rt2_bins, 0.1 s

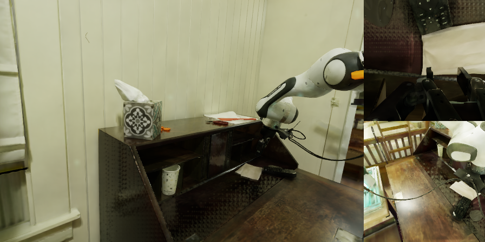R 615 -463 99, 24 3 -97, -11 99 0, 38. Camera 204 600 467, 68 -71 -20, -71 -70 6

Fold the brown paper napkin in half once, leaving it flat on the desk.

0 131 126 121 128 128 128 145
